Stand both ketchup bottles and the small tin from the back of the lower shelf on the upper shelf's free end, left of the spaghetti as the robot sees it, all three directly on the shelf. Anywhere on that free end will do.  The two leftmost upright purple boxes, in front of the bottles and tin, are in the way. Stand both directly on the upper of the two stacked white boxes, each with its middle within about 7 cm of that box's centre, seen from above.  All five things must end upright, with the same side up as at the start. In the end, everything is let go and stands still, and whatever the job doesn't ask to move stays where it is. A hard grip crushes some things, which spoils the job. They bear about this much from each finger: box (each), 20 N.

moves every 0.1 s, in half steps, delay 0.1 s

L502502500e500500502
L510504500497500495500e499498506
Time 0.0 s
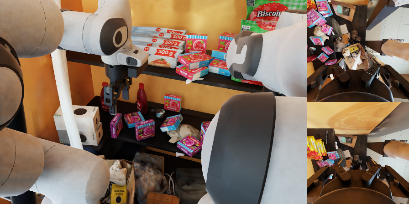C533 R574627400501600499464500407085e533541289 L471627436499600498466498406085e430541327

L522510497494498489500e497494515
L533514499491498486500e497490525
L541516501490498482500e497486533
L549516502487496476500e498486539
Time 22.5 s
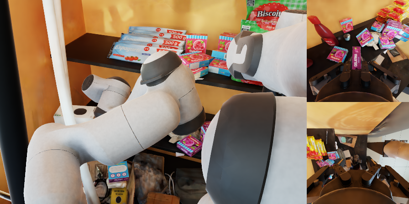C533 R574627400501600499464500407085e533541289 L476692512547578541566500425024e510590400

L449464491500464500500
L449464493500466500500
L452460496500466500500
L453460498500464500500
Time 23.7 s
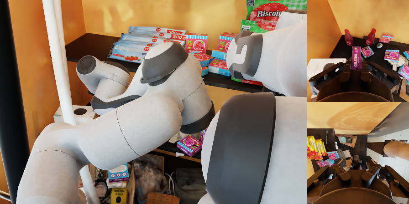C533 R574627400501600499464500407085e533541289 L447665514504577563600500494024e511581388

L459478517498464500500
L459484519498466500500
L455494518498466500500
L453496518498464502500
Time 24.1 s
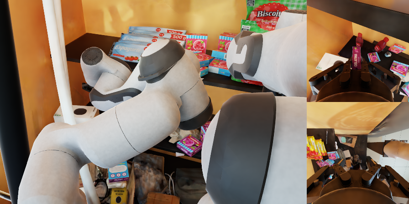C533 R574627400501600499464500407085e533541289 L438660517488578562598499520024e510580390

L452498514498464502500
L449500511498464502500
L442502506498464500500
L440504507498464500500
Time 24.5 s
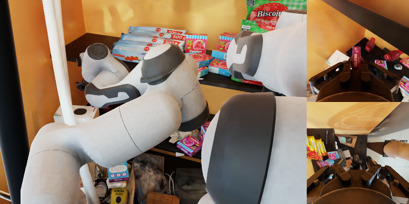C533 R574627400501600499464500407085e533541289 L425659520469578555587499549024e510586396

L435504502498464502500
L432506498498464502500
L436508497498468500500
L445510500498472500500
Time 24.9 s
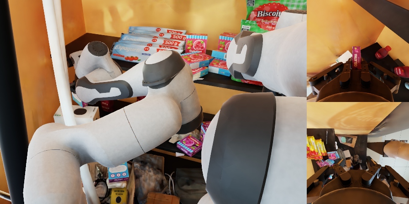C533 R574627400501600499464500407085e533541289 L413660519457578546573500568024e509592401

L459508501500478500500
L469512499498484502500
L477514499498488500500
L478514501500490500500
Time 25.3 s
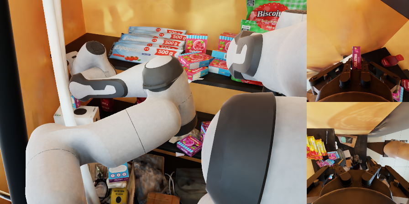C533 R574627400501600499464500407085e533541289 L405662518450578539561500579024e508597406

L482512502500492500500
L486510501
L492512502498496502500
L494514501
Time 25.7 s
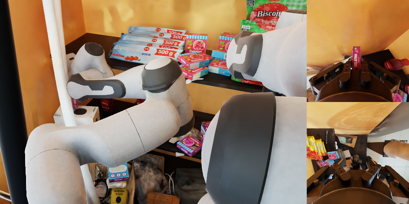C533 R574627400501600499464500407085e533541289 L401664518448578536557500582024e507600408

L494518501
L494518501500498500500
L495508503
L497504505
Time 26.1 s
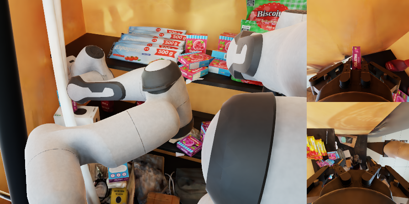C533 R574627400501600499464500407085e533541289 L400667518447577535555500583024e507602409

hold
hold
hold
hold
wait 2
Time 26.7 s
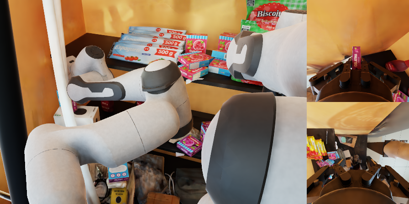C533 R574627400501600499464500407085e533541289 L400667518447577535556500583024e507602409

hold
hold
L500500500500500500530
L500500500500500500530
L502500500500500500527
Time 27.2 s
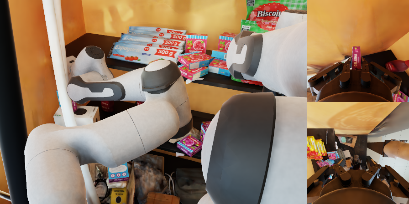C533 R574627400501600499464500407085e533541289 L400667518447577535556500583035e507602409

L502502500500500500518
L507478494500500500510
L510456492
L529434482
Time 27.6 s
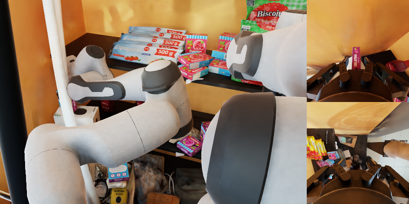C533 R574627400501600499464500407085e533541289 L401663518447577536556500583054e508600407

L540432475497502497500
L556472474498504498500
L562512472500506498500
L560534475500506500500
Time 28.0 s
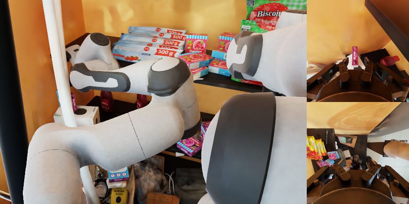C533 R574627400501600499464500407085e533541289 L410655515449578536558500581054e512596400

L557530478500506500500
L555528480500506498500
L555532480500506498500
L555534478500506498500
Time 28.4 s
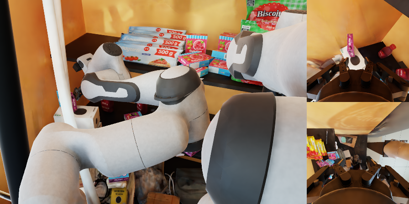C533 R574627400501600499464500407085e533541289 L424663510452579538563501578054e517598390

L557534478500506498500
L555534478500506498500
L550532477500508498500
L544528478500508498500
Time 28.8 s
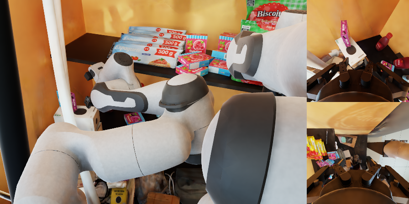C533 R574627400501600499464500407085e533541289 L436670505455580540567500574054e519599382

L537522482498508498500
L530518485498506498500
L517510492
L510508488500506498500
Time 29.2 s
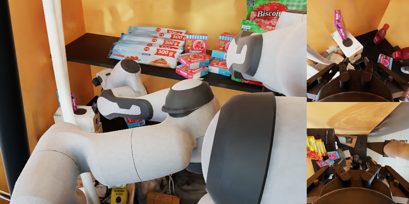C533 R574627400501600499464500407085e533541289 L442674503457581541570501572054e521599378

L509508486497508497500
L513508483497508495500
L512506487497506497500
L510506488498506498500
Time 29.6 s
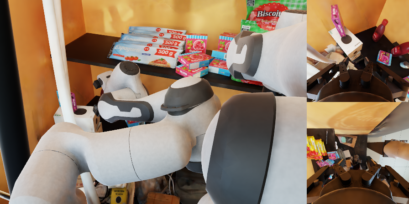C533 R574627400501600499464500407085e533541289 L444676500462583541574501568054e521597376

L510508488498506498500
L510506488497508497500
L506504490499506496500
L501500496
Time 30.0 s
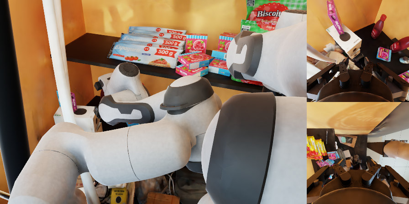C533 R574627400501600499464500407085e533541289 L446677498464584541576501565054e521596375

hold
hold
hold
L502502498e502502498
L499502496497502503500e502502498
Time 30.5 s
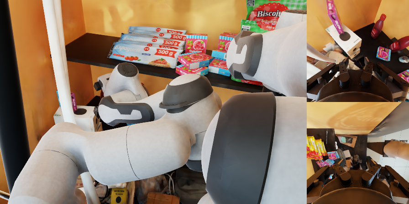C533 R574627400501600499464500407085e533541289 L446677498465584541577501564054e520595375

L496504493493504506500e500500498
L494506491491504508500e500500500
L494508489490506510500e500500498
L493510485488510513500e500498498
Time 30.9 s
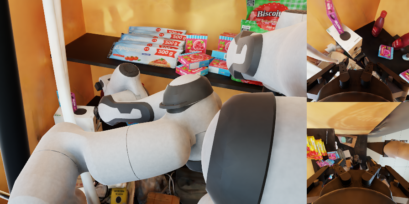C533 R574627400501600499464500407085e533541289 L445679496462584538579509561054e520595375

L492510483485512514500e500496498
L491510479483512516500e500494498
L491510479481514518500e498492498
L491512477478516519500e498492498
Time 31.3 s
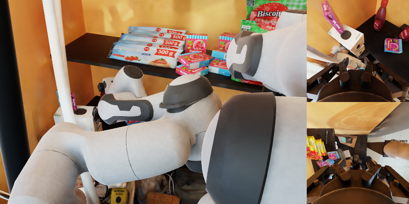C533 R574627400501600499464500407085e533541289 L444681493456584533582523552054e520595374

L489512476476518520500e498492498
L487510476474520522500e498492500
L486512474473522524500e498492498
L488512474473522524500e498492498
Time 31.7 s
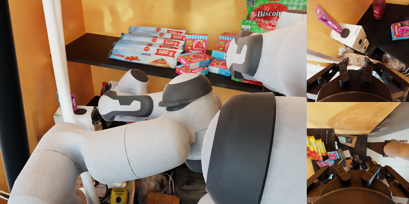C533 R574627400501600499464500407085e533541289 L441683488447581524583545532054e520594374

L488510474471524525500e498492498
L488508474467526526500e498490498
L488508474467526528500e498490498
L489508476465528528500e498490498
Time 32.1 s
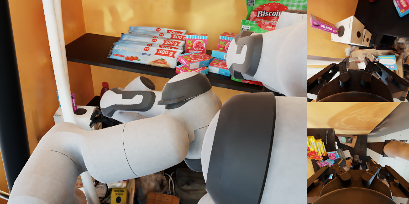C533 R574627400501600499464500407085e533541289 L439686482434573517574567499054e520593374

L489508476463530528500e498490498
L489506478463532526500e498490498
L491506479461534527500e498488498
L493506479461534529500e497488497
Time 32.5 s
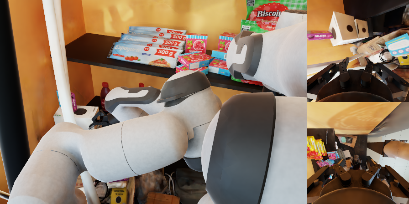C533 R574627400501600499464500407085e533541289 L437688477424563515554575461054e520591373

L496506480461534529500e497488497
L499506484459536529500e497490497
L499506484457538530500e496488499
L501508485457538530500e496488499
